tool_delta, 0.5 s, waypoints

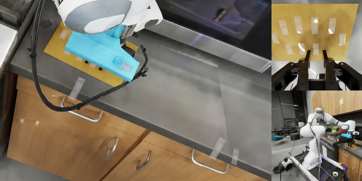R 168 836 477, 0 100 0, 93 0 -36, 30. Camera 1008, 27 86 43, 95 -30 0

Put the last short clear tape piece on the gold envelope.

R489577473499499497501
